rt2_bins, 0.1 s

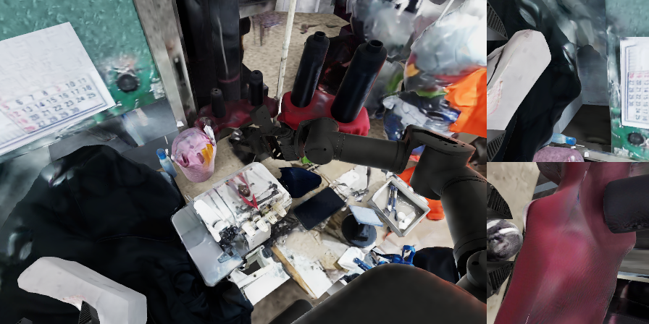R 638 -217 41, 81 29 -51, 33 -94 0, 48. L 365 327 190, 92 -27 -29, -28 -96 -1, 94. Camera 165 53 699, 47 -30 -83, -53 -85 0

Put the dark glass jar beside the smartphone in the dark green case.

0 118 121 132 124 126 125 145 128 128 128 128 128 128 0
